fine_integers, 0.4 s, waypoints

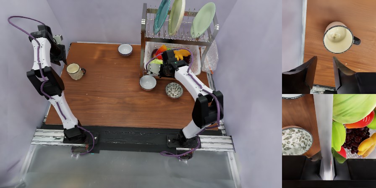R 390 -219 163, 51 2 -86, 86 -5 51, 12. L 434 469 165, 32 11 -94, 22 -98 -4, 35. Camera -158 -35 916, 46 0 -89, 3 -100 2
39018,-21868,16269,19737,18864,5717,1192,43382,46916,16530,-30081,-3185,-5093,3450

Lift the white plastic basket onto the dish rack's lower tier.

41068,-21651,16275,19428,18820,6234,0,43383,46917,16546,-30080,-3187,-5100,3446
